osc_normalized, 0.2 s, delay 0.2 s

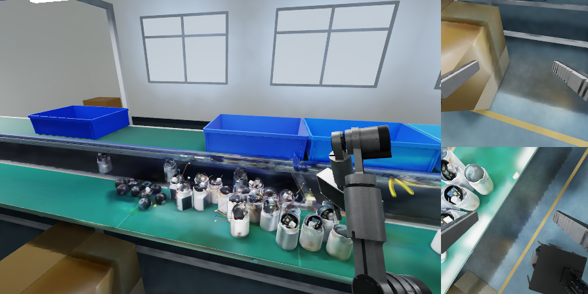R 598 -378 332, 13 -40 -91, -95 -30 -1, 92. L 591 400 -43, 74 2 -67, -1 -100 -4, 92. Base. Head 0 23. Camera 129 1 777, 93 0 -38, 0 -100 0

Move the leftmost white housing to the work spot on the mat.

[0.000, 0.000, 0.000, 0.000, 0.000, 0.000, -1.00, 0.000, 0.000, 0.000, 0.000, 0.000, 0.000, -1.00, 0.060, 0.019, 0.025, 0.000, 0.000]
